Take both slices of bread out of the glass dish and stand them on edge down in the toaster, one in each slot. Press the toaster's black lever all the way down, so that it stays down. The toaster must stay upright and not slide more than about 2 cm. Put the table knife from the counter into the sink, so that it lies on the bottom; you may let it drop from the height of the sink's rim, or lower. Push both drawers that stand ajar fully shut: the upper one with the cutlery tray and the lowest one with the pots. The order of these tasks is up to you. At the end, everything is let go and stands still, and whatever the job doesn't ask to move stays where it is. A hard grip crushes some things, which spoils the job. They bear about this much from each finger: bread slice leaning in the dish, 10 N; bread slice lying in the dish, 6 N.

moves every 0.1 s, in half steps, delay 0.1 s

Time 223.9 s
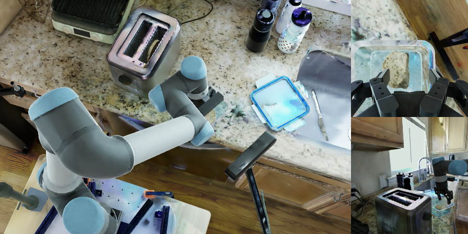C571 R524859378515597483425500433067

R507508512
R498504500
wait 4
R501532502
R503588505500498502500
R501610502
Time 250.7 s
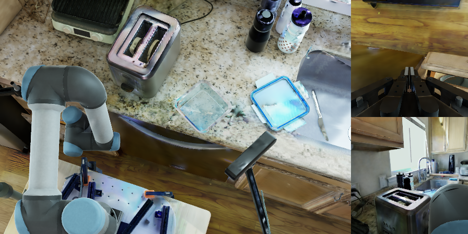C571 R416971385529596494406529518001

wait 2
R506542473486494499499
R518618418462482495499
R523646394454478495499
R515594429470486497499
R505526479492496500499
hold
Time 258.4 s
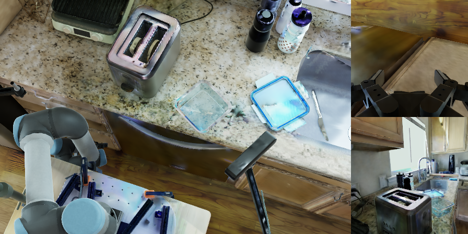C571 R406999392557578526418551526085

hold
hold
hold
hold
hold
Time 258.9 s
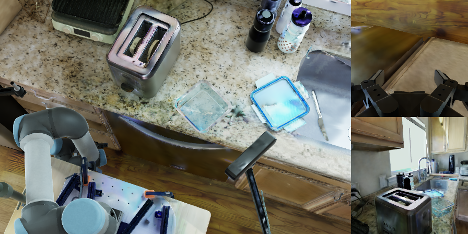C571 R406999392557578526418551526085

hold
hold
hold
hold
hold
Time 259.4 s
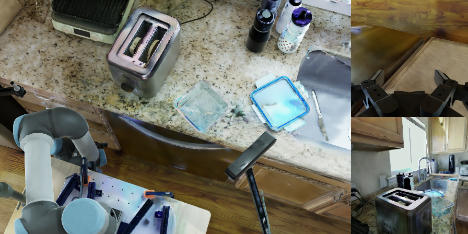C571 R406999392557578526418551526085

done
